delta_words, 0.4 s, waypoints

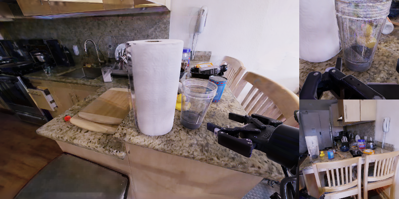R 195 223 242, -44 28 85, 89 0 46, 88. Camera 303, -1 53 85, 100 2 0

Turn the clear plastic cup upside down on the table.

R left 37 down 53 away 57 ccw 2
